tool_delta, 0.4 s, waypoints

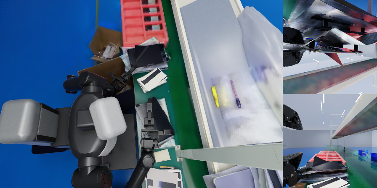R 49 906 310, 3 1 100, 0 100 -1, 54. L -42 1119 686, 65 -5 76, -3 -100 -3, 9. Camera 1214, 0 93 36, 100 0 0

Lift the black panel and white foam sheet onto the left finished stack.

R500500500500500500501 L499492497502500500491
